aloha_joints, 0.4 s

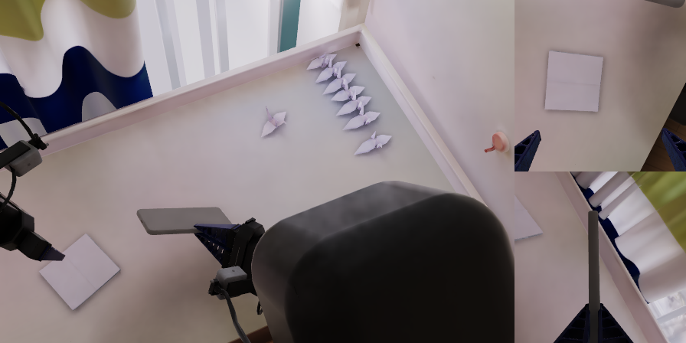R joints 2 -14 36 -102 8 4 -128, 400 27 114, 79 60 -15, 48 -44 76, 9. L joints -66 57 -38 -61 91 96 133, 448 259 200, -7 -36 -93, -85 -47 24, 102. Camera -15 104 1098, 43 -19 -88, -40 -91 0
[-1.158, 0.994, -0.656, -1.057, 1.589, 1.675, 2.315, 0.99, 0.035, -0.249, 0.620, -1.776, 0.133, 0.072, -2.232, 0.08]

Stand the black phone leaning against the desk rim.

[-1.159, 0.997, -0.657, -1.059, 1.588, 1.673, 2.311, 1.00, 0.338, -0.168, 0.457, -2.114, 0.138, 0.347, -2.185, 0.00]
